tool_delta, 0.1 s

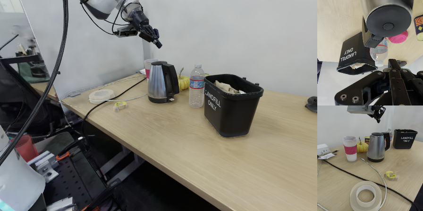R -4 90 756, 59 71 -38, 54 1 84, 0. Camera 356, -3 47 88, 100 6 0

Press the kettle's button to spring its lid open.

R520501519500499501500
